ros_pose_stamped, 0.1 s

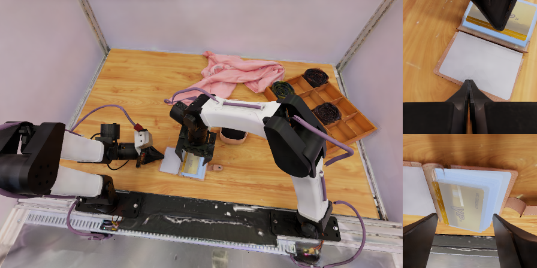R 172 57 38, 0 8 -100, -8 -99 -8, 70. L 181 174 21, 27 -90 -34, -96 -29 1, 0. Camera -116 -3 714, 50 5 -86, 11 -99 0
right_pose: {position: {x: 0.1723, y: 0.0571, z: 0.0378}, orientation: {x: -0.998, y: 0.042, z: 0.000, w: 0.042}}
right_gripper: {position: 0.0696}
left_pose: {position: {x: 0.1805, y: 0.1737, z: 0.0213}, orientation: {x: 0.661, y: -0.485, z: 0.457, w: 0.345}}
left_gripper: {position: 0.0000}

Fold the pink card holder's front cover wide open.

right_pose: {position: {x: 0.1728, y: 0.0570, z: 0.0360}, orientation: {x: -0.998, y: 0.038, z: -0.001, w: 0.044}}
right_gripper: {position: 0.0701}
left_pose: {position: {x: 0.1771, y: 0.1777, z: 0.0108}, orientation: {x: 0.674, y: -0.485, z: 0.449, w: 0.330}}
